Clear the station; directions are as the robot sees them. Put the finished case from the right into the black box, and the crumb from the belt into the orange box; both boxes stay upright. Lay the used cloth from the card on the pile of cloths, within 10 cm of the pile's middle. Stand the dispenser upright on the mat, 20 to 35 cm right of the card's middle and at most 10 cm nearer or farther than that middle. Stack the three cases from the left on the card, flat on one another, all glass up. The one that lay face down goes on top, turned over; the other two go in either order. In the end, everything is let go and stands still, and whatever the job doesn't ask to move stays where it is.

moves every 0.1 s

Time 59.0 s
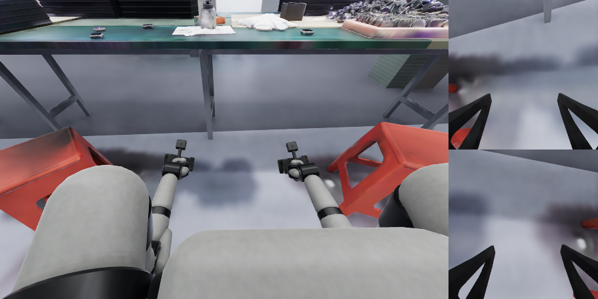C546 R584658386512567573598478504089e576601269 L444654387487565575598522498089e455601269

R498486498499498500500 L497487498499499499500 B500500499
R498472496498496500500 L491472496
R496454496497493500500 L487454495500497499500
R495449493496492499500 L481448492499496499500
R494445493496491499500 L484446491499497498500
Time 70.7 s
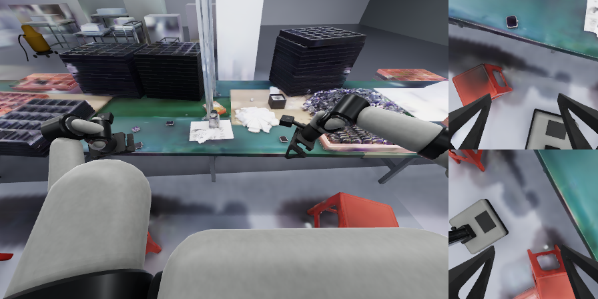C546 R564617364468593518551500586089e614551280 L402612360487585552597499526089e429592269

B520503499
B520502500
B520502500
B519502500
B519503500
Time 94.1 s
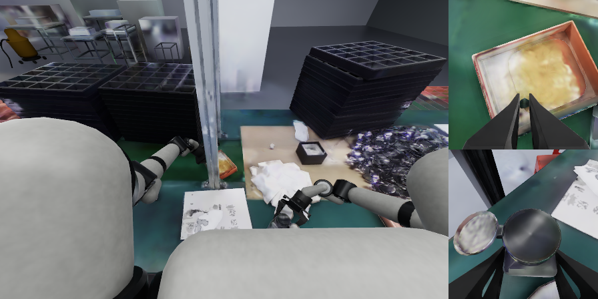C546 R551653300438557445434501575058e613573265 L487660382557582511522498402012e451576296

R499499505 L500496505
R499498505 L498495505
R500498505 L498495505
R500498505 L498495505
R500499504 L498495505
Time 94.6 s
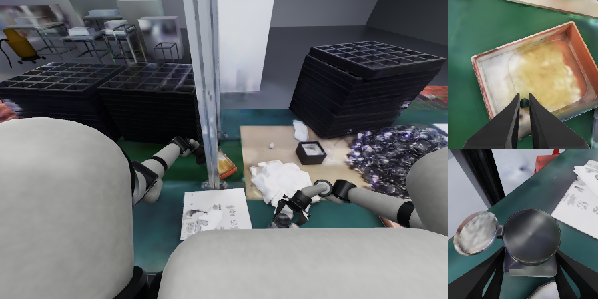C546 R551653300438557445434501575058e613573265 L487660382556582511522498402012e452576296

R500498504 L498496503
R500498505 L499496503
R500498504 L499497502
R500498504 L499497501
R500498505
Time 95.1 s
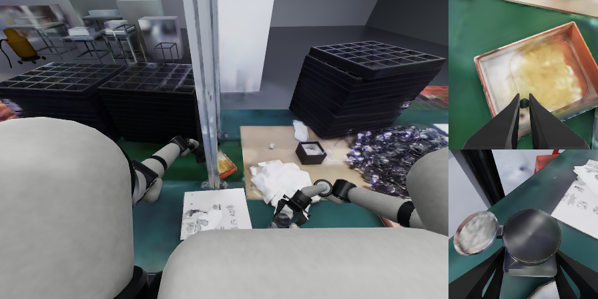C546 R551653300438557445434501575058e612573265 L487659382556582512521499402012e452576296

R500498505
R500499504
R500499504
R496495509
R493491513
R492493514
R494497511
R495500509
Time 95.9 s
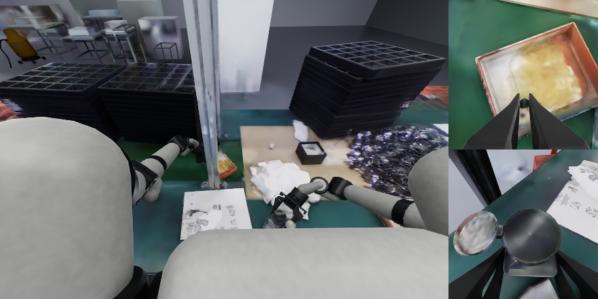C546 R549653303438557446435501576058e611574266 L487659382556582512521499402012e452576296

R497500509
R498498508e498495508
R499498507e499494507
R500498506
R500498505
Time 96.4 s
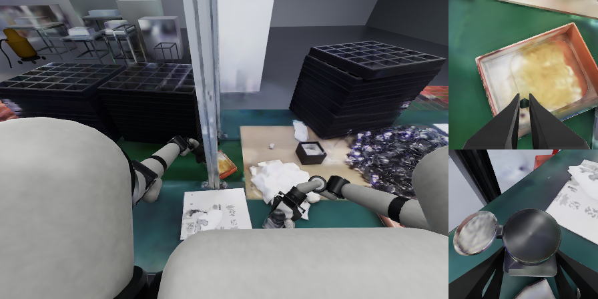C546 R548654304439557445434501575058e610574268 L487659382556582512521499402012e452576296

R500498505
R500498505
R500498505
R500498504
R500498505501501500528 L500499500500500500514
R500498505501501500528 L501499500500500500513
R500498504501501500518 L501499500500500500509
R499497503
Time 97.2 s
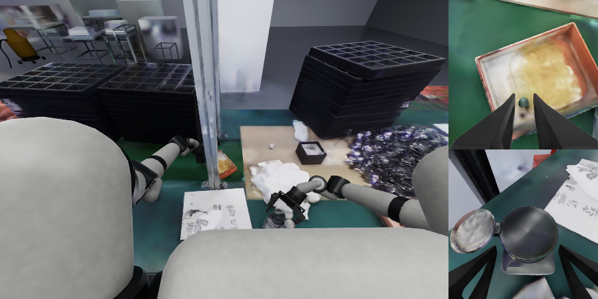C546 R548654304438557446435501576084e610574268 L487659382556582512521499402024e451576296

R500498502
R501498501
hold
R507492506 L498489500
R513486513 L494480500
R518481519 L483476499
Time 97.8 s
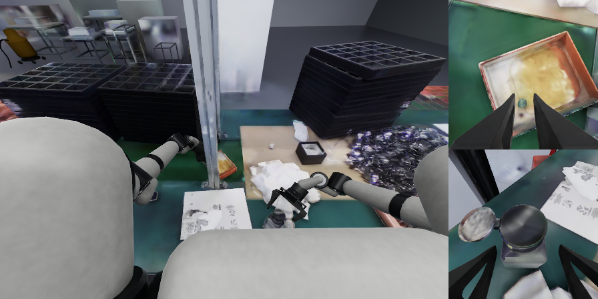C546 R550650308438557447435500576084e611572269 L487654382557581512521499402024e448575295

R520481518 L474478498
R516477513502500497500 L469487495
R513473510504500494500e512464504 L467494493
R506466506508501492500e516451500 L468497492
R502462504510502490500 L469497492
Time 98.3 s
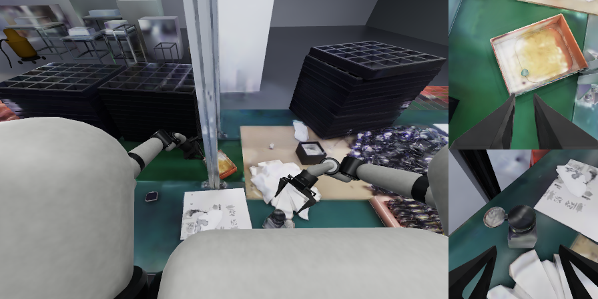C546 R555638313442566452436500577084e615559270 L473649380556582512522500402024e439571291

R493467499509500490494 L469497490
R484475495506500492494 L470497488499501501500
R473487492503500496500 L471498485499501502540
R468494492 L472498483499501503540
R466500493 L473500480499501504528
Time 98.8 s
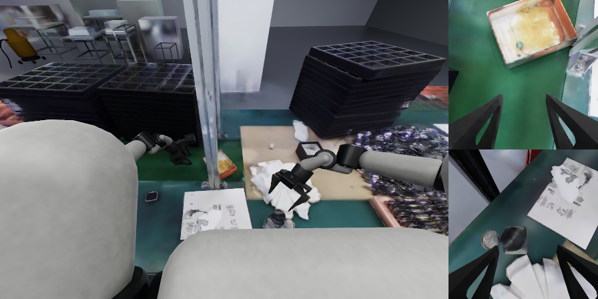C546 R545630311449575458437501578078e618549269 L459648374554584511521499402061e431568285

R463500493 L474502478499501504509
R461501494502500499500 L475503477499501504500
R462503495503500498500 L475502478500500505500
R462505496503500497500 L476501478500500505500
R463508499503500496500 L476501477500501504500
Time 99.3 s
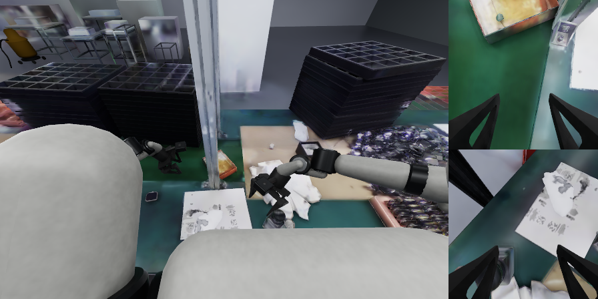C546 R528634309453579461438502578078e613556274 L449649362548587508519499402066e422563277

R463510500505500495500 L474502477499500505500
R463511501506500495500 L475502477499500505500
R464512501506500494500 L477501478500501504500
R465513503506500493500 L476501478500501505500
R465514504507500493500e474525515 L476502477500501505500
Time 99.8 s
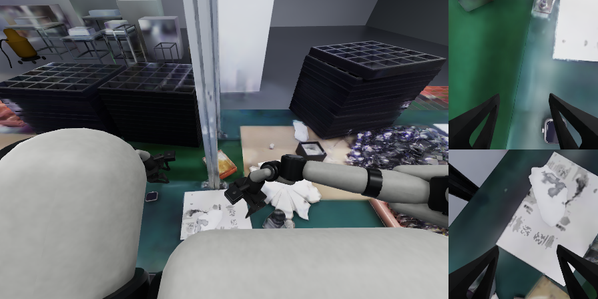C546 R512641311464589471439501579078e604566281 L438650351541591506517499402066e416557271

R466515504507501493500e471524514 L477501478500501504500
R466517499505501493500 L476501478500500504500
R468517497504500493500 L478501478499500505500
R478509499502500496500 L486501486500501503500
R482507499502500496500 L488500490500501502500
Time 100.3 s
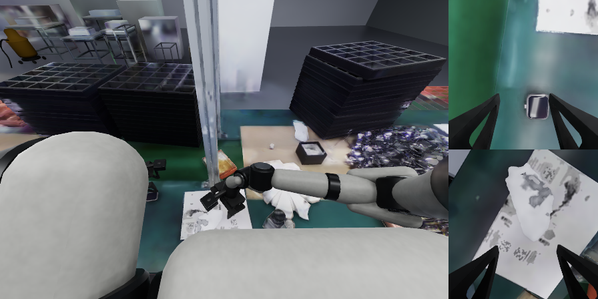C546 R498648313473595481440499580078e590575288 L429651342536593504517498401066e413551266

R484510500503501495500 L488500489500501502500
R483509498502500495500 L487500488500501503500
R484504498502499497500 L490500490
R490507498 L493499493
R495508498 L493500494501500502500
